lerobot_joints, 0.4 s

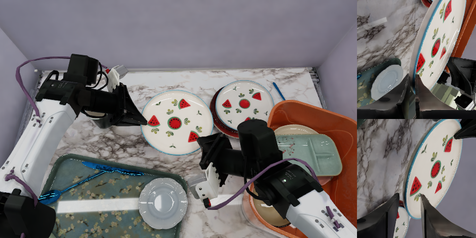R joints 25 87 66 -21 -33 -101, 369 -66 195, 33 75 -57, 47 40 79, 31. L joints -9 129 124 -59 49 -27, 456 96 189, 16 -78 -60, 2 -61 79, 7. Camera 159 -2 772, 45 -1 -89, -1 -100 0
{"right_j1.pos": 24.5, "right_j2.pos": 87.4, "right_j3.pos": 66.1, "right_j4.pos": -21.4, "right_j5.pos": -32.9, "right_j6.pos": -101.2, "right_grip.pos": 36, "left_j1.pos": -9.2, "left_j2.pos": 128.5, "left_j3.pos": 123.6, "left_j4.pos": -58.6, "left_j5.pos": 49.1, "left_j6.pos": -27.0, "left_grip.pos": 8}

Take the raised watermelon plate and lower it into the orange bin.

{"right_j1.pos": 24.6, "right_j2.pos": 86.9, "right_j3.pos": 65.6, "right_j4.pos": -21.2, "right_j5.pos": -32.9, "right_j6.pos": -100.9, "right_grip.pos": 35, "left_j1.pos": -9.2, "left_j2.pos": 128.9, "left_j3.pos": 124.8, "left_j4.pos": -59.9, "left_j5.pos": 49.8, "left_j6.pos": -26.5, "left_grip.pos": 0}
